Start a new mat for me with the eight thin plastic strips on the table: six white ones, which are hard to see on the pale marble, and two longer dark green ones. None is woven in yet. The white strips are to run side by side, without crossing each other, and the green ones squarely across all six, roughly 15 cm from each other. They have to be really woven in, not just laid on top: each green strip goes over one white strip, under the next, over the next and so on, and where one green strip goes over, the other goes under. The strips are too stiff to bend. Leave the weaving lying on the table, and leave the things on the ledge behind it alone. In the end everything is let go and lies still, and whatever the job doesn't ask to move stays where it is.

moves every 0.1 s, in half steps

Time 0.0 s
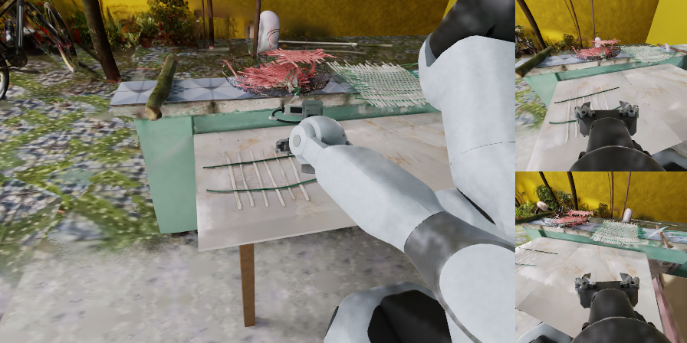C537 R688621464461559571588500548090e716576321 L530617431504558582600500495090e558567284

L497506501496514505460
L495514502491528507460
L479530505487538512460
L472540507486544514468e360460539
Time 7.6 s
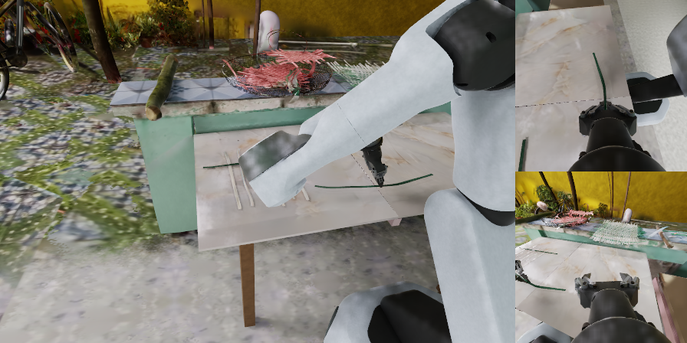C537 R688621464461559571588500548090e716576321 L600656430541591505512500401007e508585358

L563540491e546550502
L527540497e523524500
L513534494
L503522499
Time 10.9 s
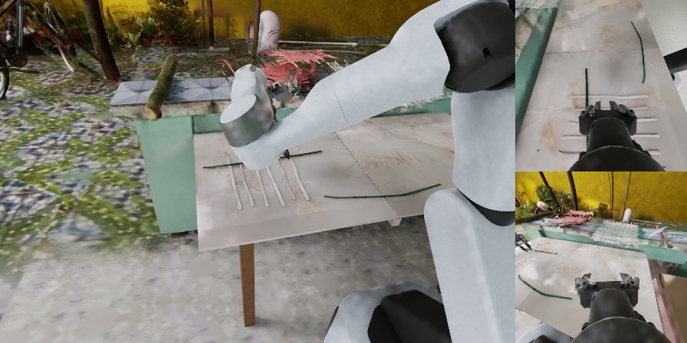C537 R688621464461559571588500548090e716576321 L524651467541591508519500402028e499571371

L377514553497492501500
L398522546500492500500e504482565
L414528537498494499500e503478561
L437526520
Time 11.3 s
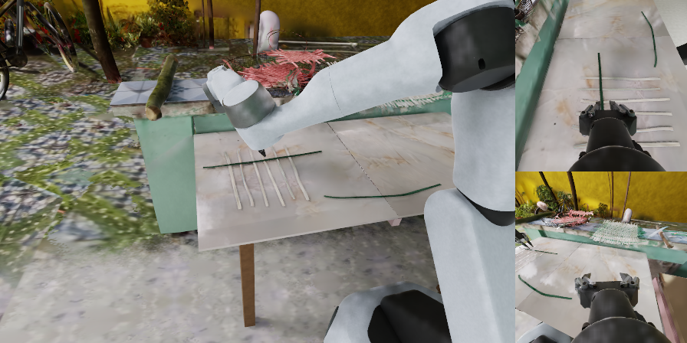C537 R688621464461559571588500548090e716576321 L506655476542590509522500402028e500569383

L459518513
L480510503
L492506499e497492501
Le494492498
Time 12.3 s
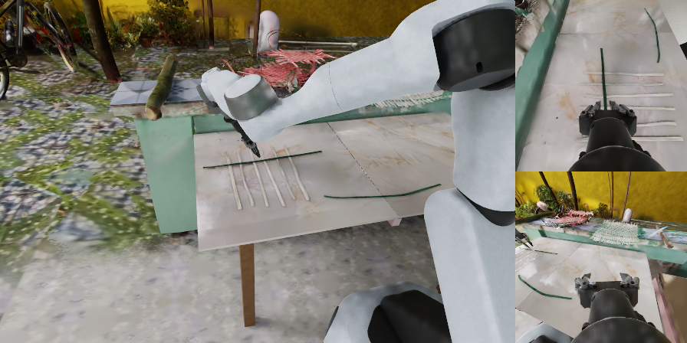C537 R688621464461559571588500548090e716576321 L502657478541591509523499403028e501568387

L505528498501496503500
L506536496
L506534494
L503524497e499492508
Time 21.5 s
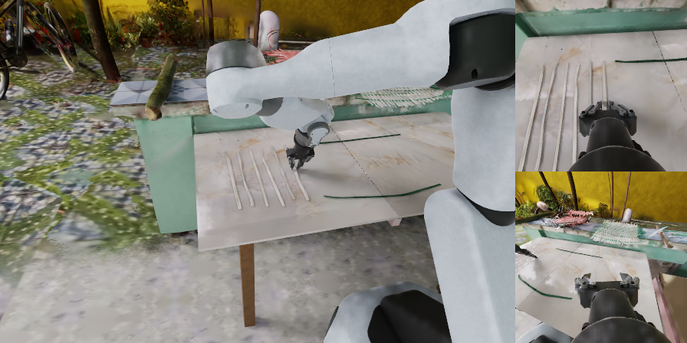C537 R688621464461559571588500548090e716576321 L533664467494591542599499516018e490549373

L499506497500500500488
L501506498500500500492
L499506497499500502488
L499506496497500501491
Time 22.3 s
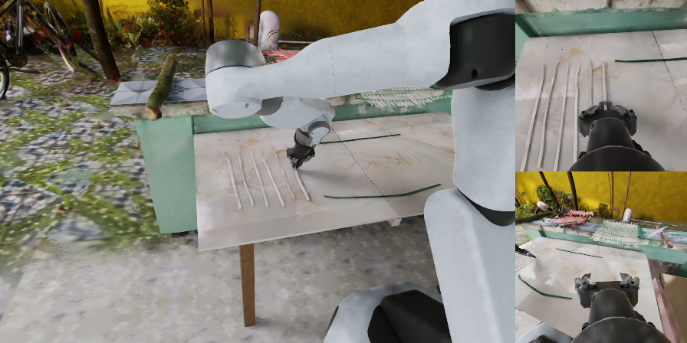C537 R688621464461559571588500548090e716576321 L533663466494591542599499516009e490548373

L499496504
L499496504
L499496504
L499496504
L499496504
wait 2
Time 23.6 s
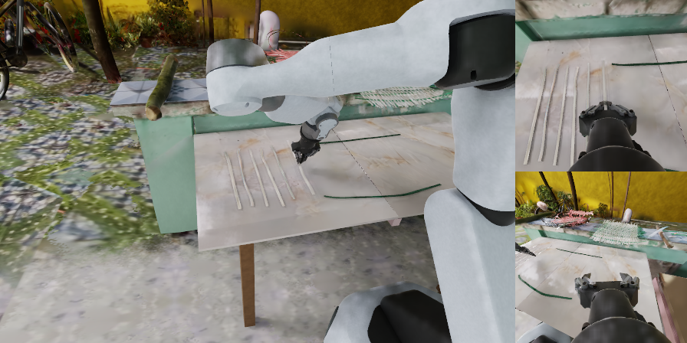C537 R688621464461559571588500548090e716576321 L539657467493591541599500517009e491549376

L623464530
L637484533
L647498530e559582585
L643500528e571588581
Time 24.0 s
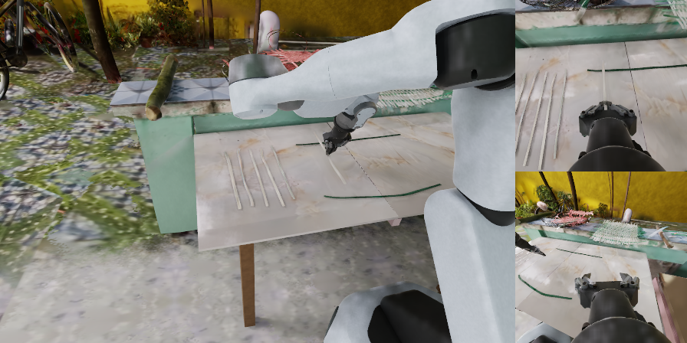C537 R688621464461559571588500548090e716576321 L566653474493590542599500516009e500560393

L639504527
L638502529
L636504530
L637504528
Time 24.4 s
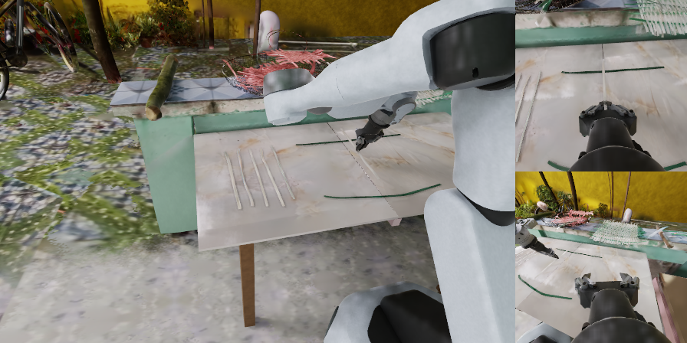C537 R688621464461559571588500548090e716576321 L594653480494590542599499516009e518572410

L625510526
L615516524
L581536517
L555550512
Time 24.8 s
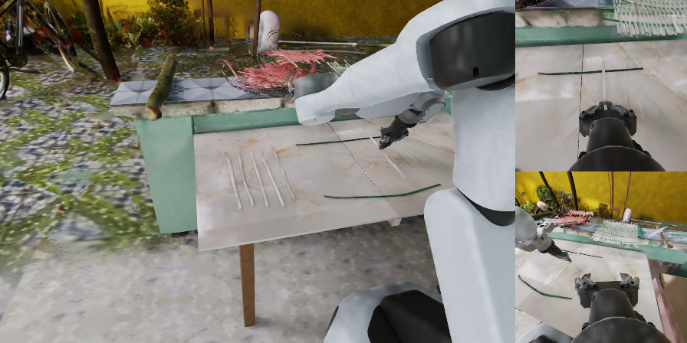C537 R688621464461559571588500548090e716576321 L615657485494590543599499516009e535578421

L526550503
L515538499e520496516
L504526499e507486515
L499512502
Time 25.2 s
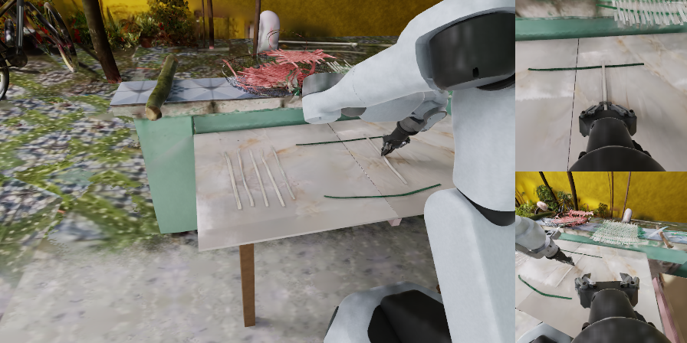C537 R688621464461559571588500548090e716576321 L617663485494590542599499516009e539579423

L500506500502500501514
L503504499500500500514
L503496497500500500517e500478517
L503490499500500500509e499470521
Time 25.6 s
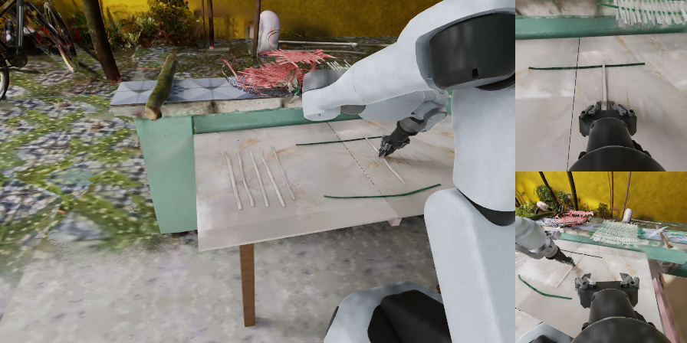C537 R688621464461559571588500548090e716576321 L617663485493590542599499517025e539577424

L501490503502502501505
hold
L503502497
hold
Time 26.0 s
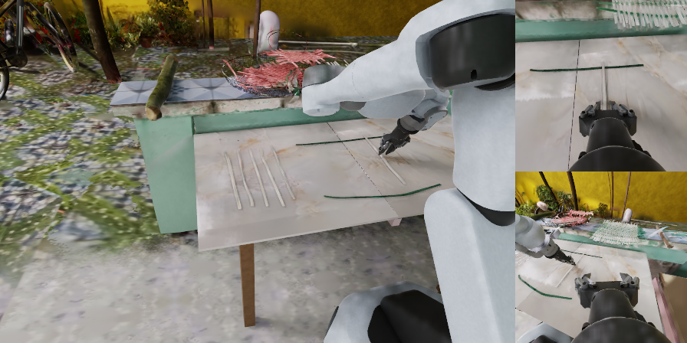C537 R688621464461559571588500548090e716576321 L617662485494590543599499517028e538575425

hold
L499486497
L496470499
L468450495
L441438492e437448496
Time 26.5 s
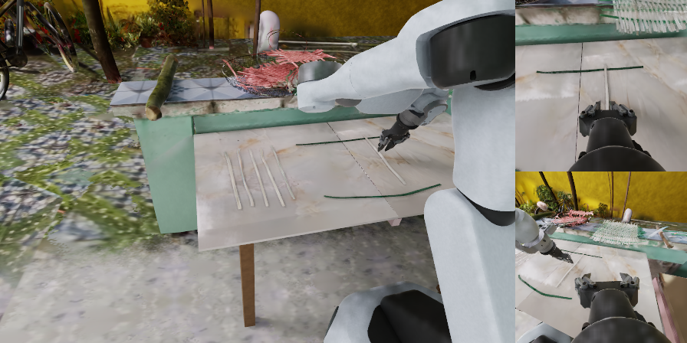C537 R688621464461559571588500548090e716576321 L613655483494590542599499517028e533571424

L404460484e411446474
L384482479
L369500467
L374498471498500499500
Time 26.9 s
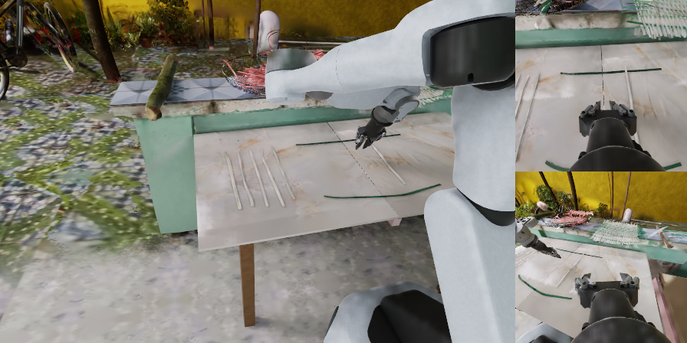C537 R688621464461559571588500548090e716576321 L589652479494590543599499516028e514562413

L374498471
L372498473
L372500471499498502500e431472396
L370500470e441474392
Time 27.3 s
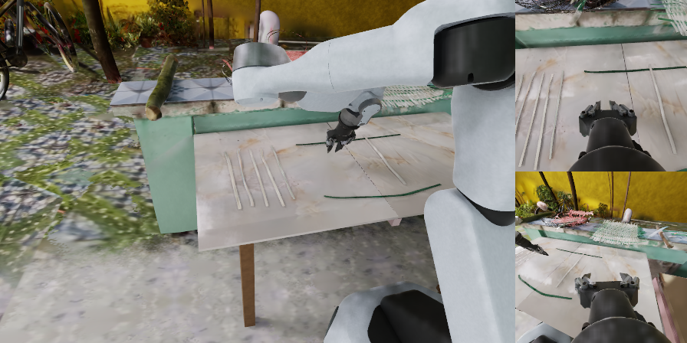C537 R688621464461559571588500548090e716576321 L563652474494590542599499517028e498554394

L375500470
L372498473
L374506473
L373512475499496502500
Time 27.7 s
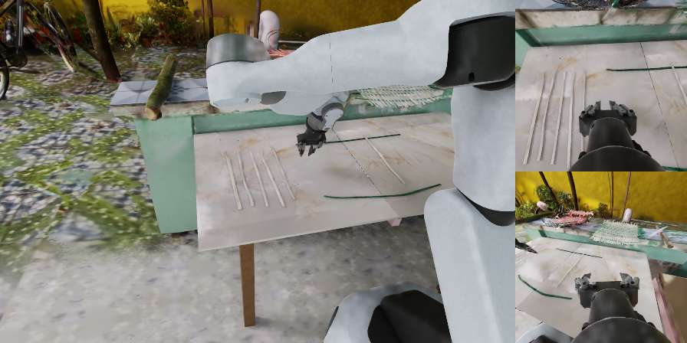C537 R688621464461559571588500548090e716576321 L538652469494590542599499517028e490546375

L392524476e488484434
L411530481e494494451
L442526485
L457518491
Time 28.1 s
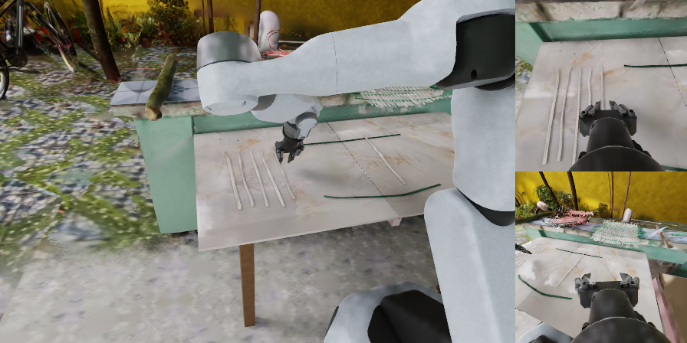C537 R688621464461559571588500548090e716576321 L523657465493590542598499518028e488543366

L482508496
L491504497
L499504497
L499502497
L499502497
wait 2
L497514503
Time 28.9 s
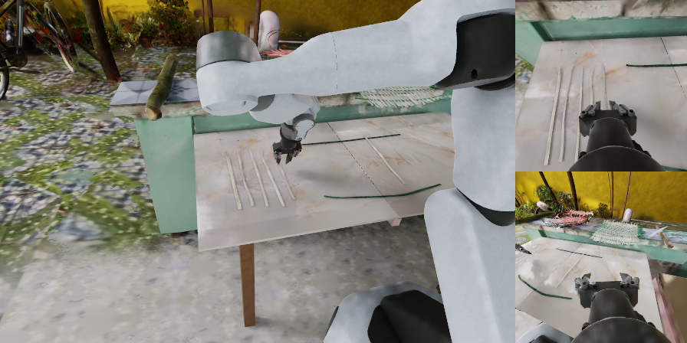C537 R688621464461559571588500548090e716576321 L521658465493591542598500518028e488543365

L495524507
L497530508
L498530506
L499522502
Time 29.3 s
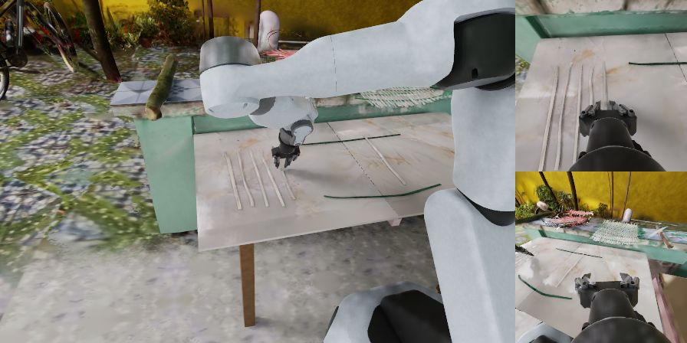C537 R688621464461559571588500548090e716576321 L521663466493591542598500518028e489546368

L500512500
L502506501498500499494
L502506501499500497494
L502504501501500498488
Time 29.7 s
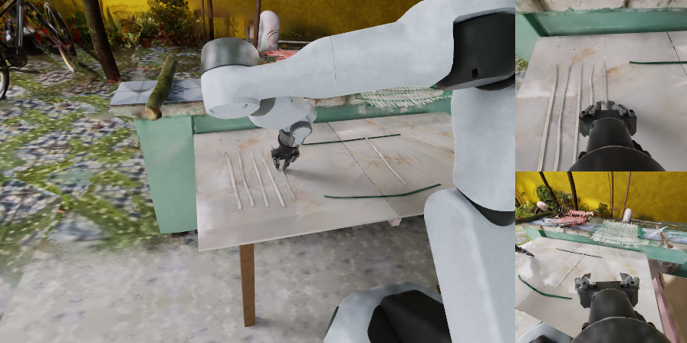C537 R688621464461559571588500548090e716576321 L520664467493591541598499518022e489546368

L503504499500500500491
L503506497498500499488
L503506497498500499492
L505506498500500500488
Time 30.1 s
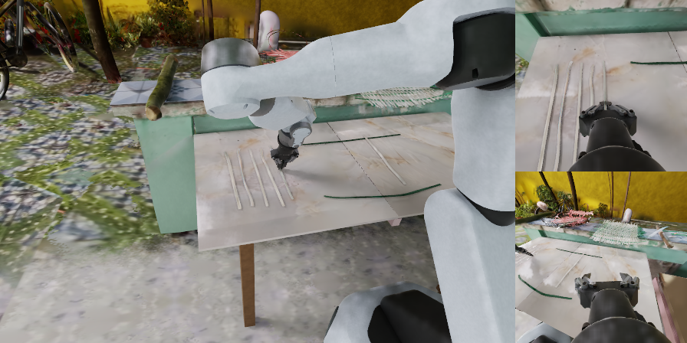C537 R688621464461559571588500548090e716576321 L520664467492591542598500519006e489546368

L508504496500500500493
L506494496
L506484496
L502486501
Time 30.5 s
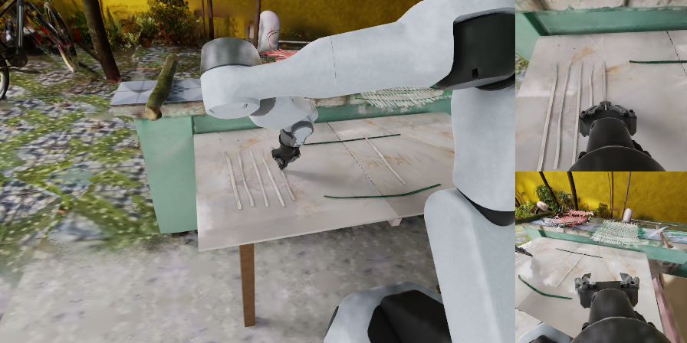C537 R688621464461559571588500548090e716576321 L521664466492591541598500519005e489546368

L501490504
L501494504
L501496504
L499496504
L499496504
L499496504
L501496503
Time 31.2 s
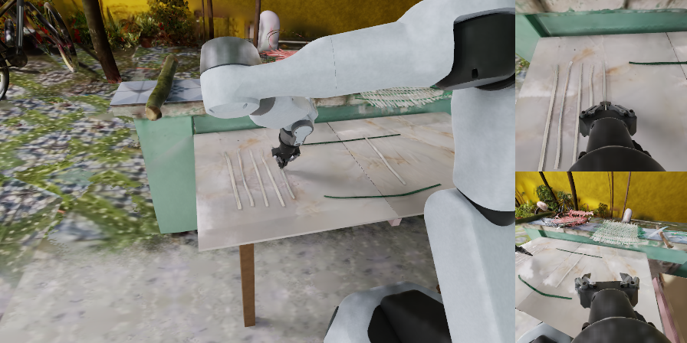C537 R688621464461559571588500548090e716576321 L521663466492591541598500519005e489546368

L499498502
hold
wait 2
L508488501
L516478504
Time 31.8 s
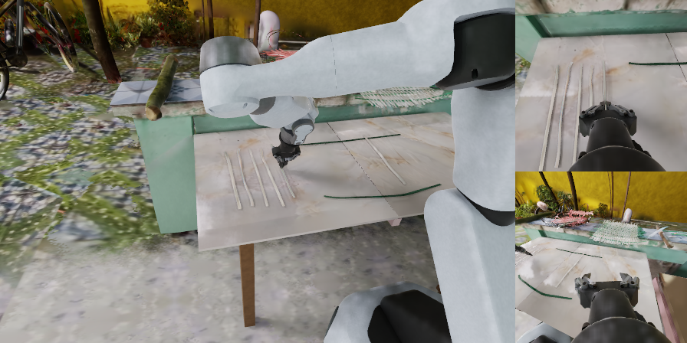C537 R688621464461559571588500548090e716576321 L521661466492591541598500519005e489546368

L545462510
L567452514
L607462522501504496496
L623480525
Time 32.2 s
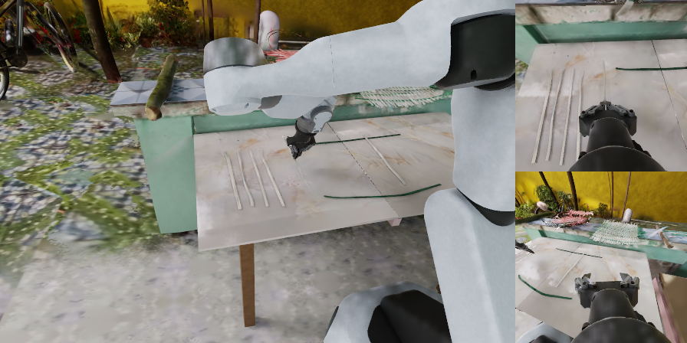C537 R688621464461559571588500548090e716576321 L536654469492591541598500520005e490548374

L634494523
L632496524502504501496
L632498522e549576571
L632502518e557580565
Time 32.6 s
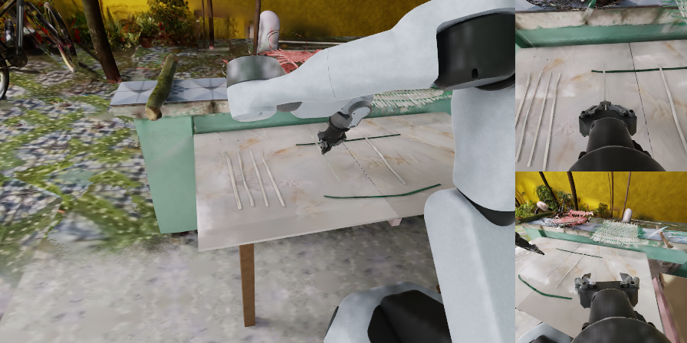C537 R688621464461559571588500548090e716576321 L561653475492590542598501518005e499560390

L630504517499502496496
L624504522
L608512520
L596520516
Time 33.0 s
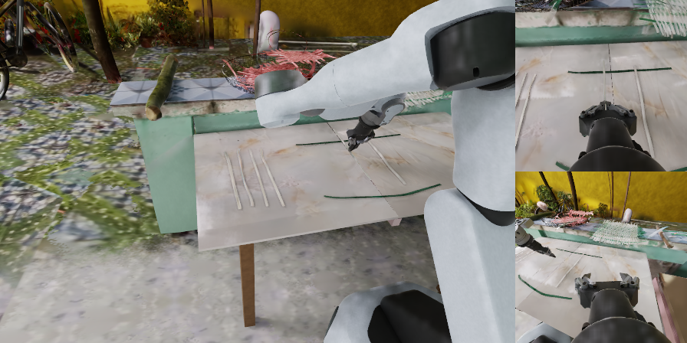C537 R688621464461559571588500548090e716576321 L585654479494590542598499517005e512571404

L568536507
L547548504499502502496
L522546499
L512536496
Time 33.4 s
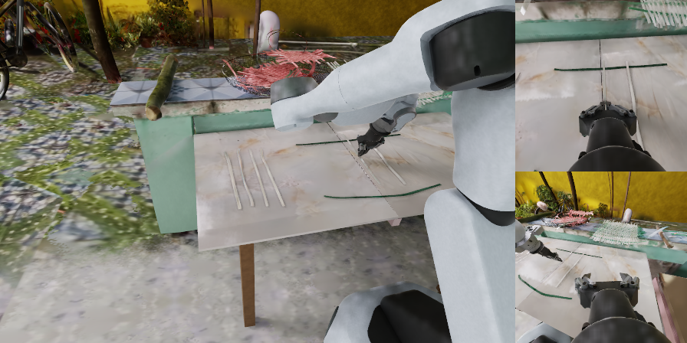C537 R688621464461559571588500548090e716576321 L594661481494590543599499517005e519576409

L504522495
L502514494
L501508496500500500518
L501504496500500500518e498486512
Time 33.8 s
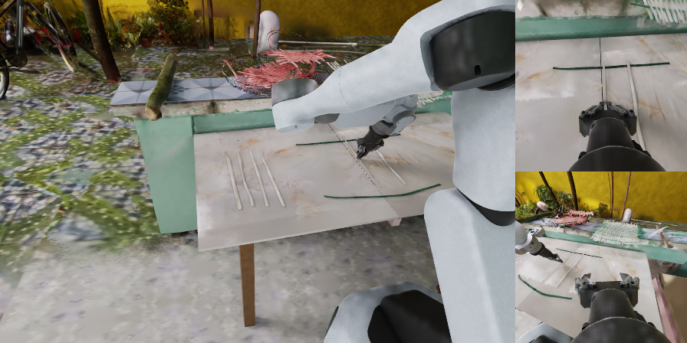C537 R688621464461559571588500548090e716576321 L594663481493590543599499517013e520577409

L502498494498500499520e495480513
L500488500500502500510
L501492498500502500505
L501498496
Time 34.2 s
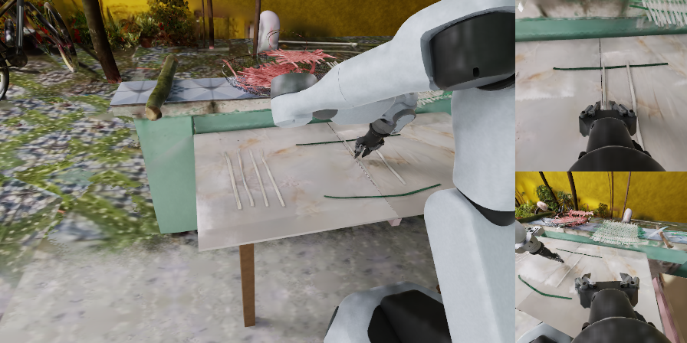C537 R688621464461559571588500548090e716575321 L594662481494590542599499517028e519574410

L501502496
hold
L501502496
L501502496
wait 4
R485506495498490495460 L498484499
R471514487495480492460 L496468499
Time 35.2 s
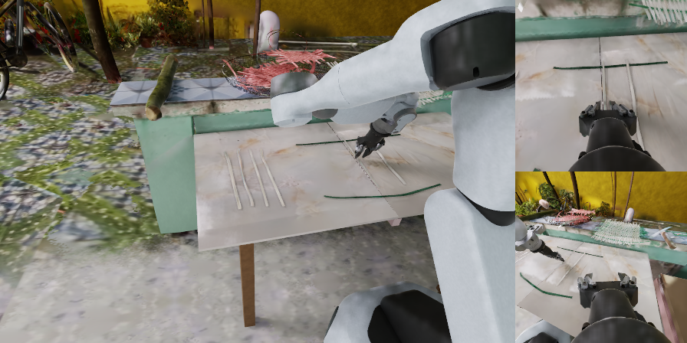C537 R686621463459560569586499552070e719574322 L594660479494591542599499516028e518573410

R442528473493472489460 L467448497
R418540462492468487467e569464532 L440438489
R394546453490462486479e580466550 L402458482
R382550449491458484490 L384482473
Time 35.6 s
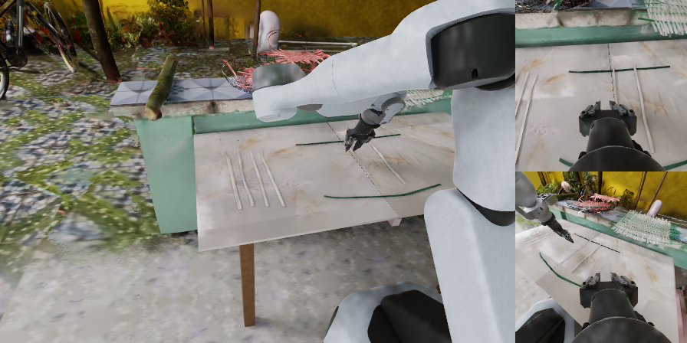C537 R669630456452569554570494571030e733570332 L579652476494591542599499516028e507566401

R379550447491458484500 L369496467500496500500
R377550447489456483500 L372498464
R376548449489454483500e596498688 L372498466
R379548452491454484500e625424820 L372500464499496502500
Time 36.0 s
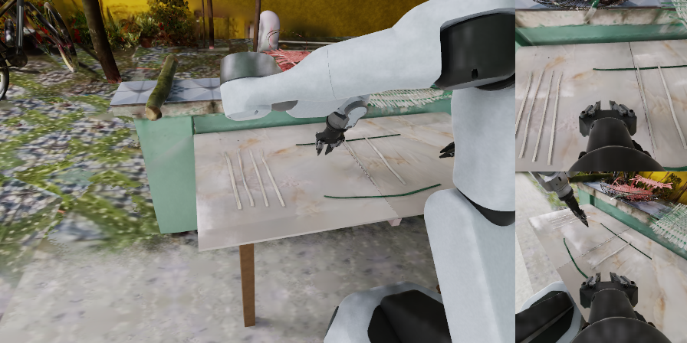C537 R644639447446577534546493589029e749570362 L553651470494590542598499517028e494554382

R391560441490452480500e559414864 L371500464e465456396
R394568440490450475500e473428873 L373500463e474456397
R391580437490448469500e405436887 L370506466500496500500
R392600433489442460500e336418911 L371512468
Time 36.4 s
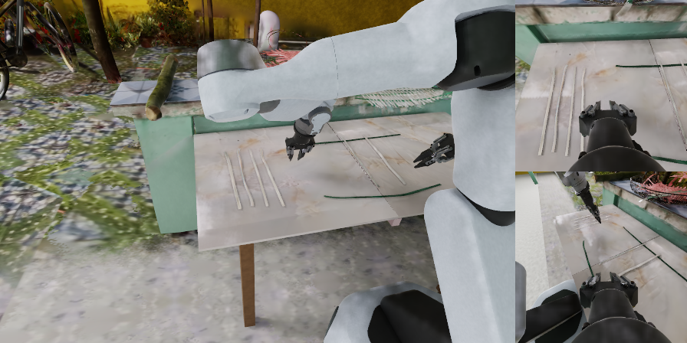C537 R620642439439577518528499596029e750567404 L528652463494590542598499518028e488545363

R410612438492438450500e299406895 L391522473499494502500
R434622446497434444500e268384871 L411530476
R479620471507438441500e281370810 L442526483
R514608503513450445500e310368735 L454518486
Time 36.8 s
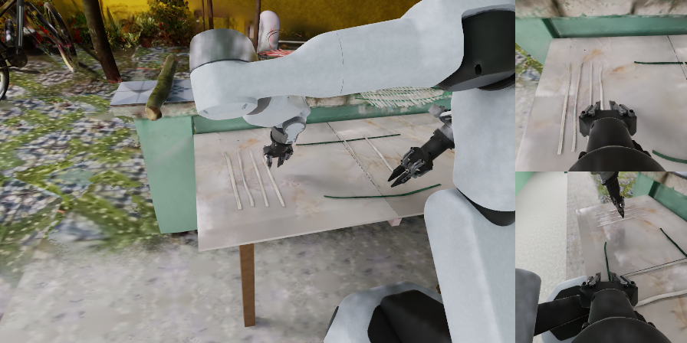C537 R602652426447585496501505600029e728565443 L513657459492591542598499520028e487540357

R536576530517470459500e376396636 L479510494
R526528535512490483500 L489504496
R510508502
hold
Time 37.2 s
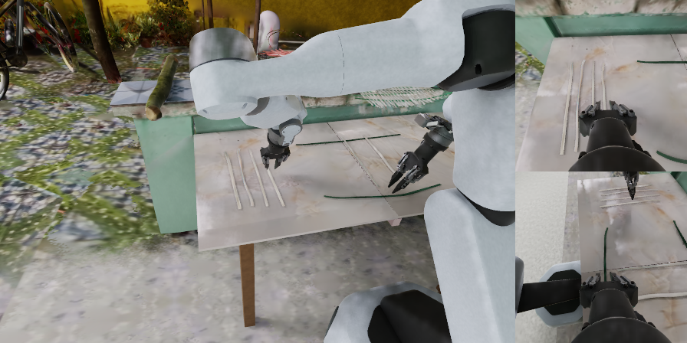C537 R606658430459591497492499600029e715553458 L511657458492591541598500520028e487540356

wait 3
R500506500 L496512505
R500510500 L496524511
R500514500e479480516 L497530509
R501516498497502501500e473472522 L498530506
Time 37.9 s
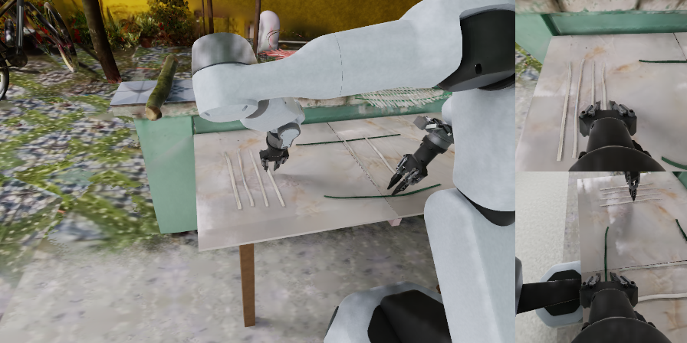C537 R606660430458591497493500600029e713552459 L510661460492590542598499520028e488542358

R503514503 L497522501
R503514503 L500514500
R499508502e475478516 L500508500498500499494
R500504500e468466523 L502508501498500499494
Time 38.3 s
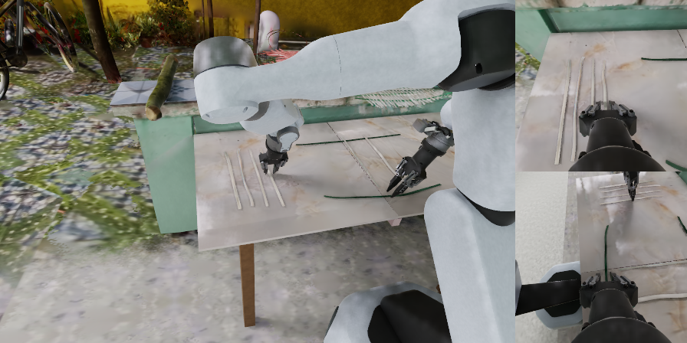C537 R606662430458591496493501600029e709548462 L510664460492591541598500521025e488544360

R502500505 L502504501500500500488
L503504499501500498491
Re474474514 L503506499498500499488
Re465466519 L499506497498500499492
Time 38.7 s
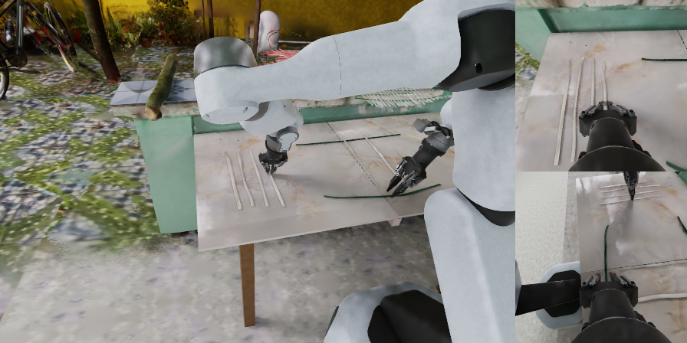C537 R606662430458591496493501600029e705544464 L510664461492591541598499521010e488544360

R503500503 L501504498500500500488
L503504497500500500492
Re472474513 L504494495498500499493
Re464468517 L504484495498500499493
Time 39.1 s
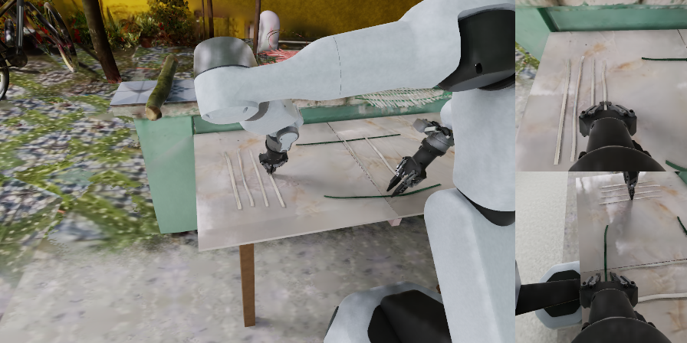C537 R606662430458591497493500600029e702541466 L510664460492591541598499521007e488544360

L502486501500500500493
L500490506
L498494506
L500494506
